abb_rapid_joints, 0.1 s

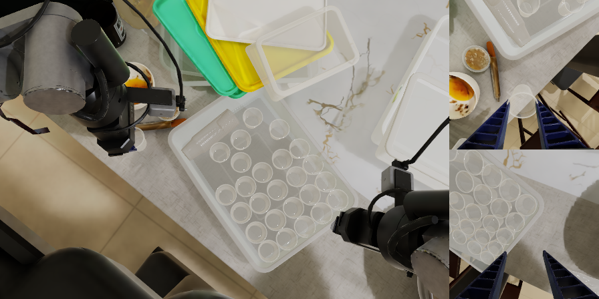R joints -72 -64 64 -115 -88 75 -43, 317 -128 117, 2 23 -97, 34 -92 -21, 55. L joints -1 67 9 -138 80 100 92, 214 287 124, 1 -19 -98, -73 -68 12, 39. Camera 173 41 821, 18 14 -97, 61 -80 0
T_ROB_R: MoveAbsJ [-71.9,-64.4,63.7,-115.4,-88.3,74.9,-43.3], vmax, fine, tool0;
T_ROB_R: g_MoveTo 55.3;
T_ROB_L: MoveAbsJ [-0.5,66.5,8.8,-138.3,79.6,100.4,92.4], vmax, fine, tool0;
T_ROB_L: g_MoveTo 39.4;

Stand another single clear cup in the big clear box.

T_ROB_R: g_MoveTo 56.2;
T_ROB_L: MoveAbsJ [-8.0,67.6,4.5,-139.4,82.2,102.5,86.6], vmax, fine, tool0;
T_ROB_L: g_MoveTo 36.7;
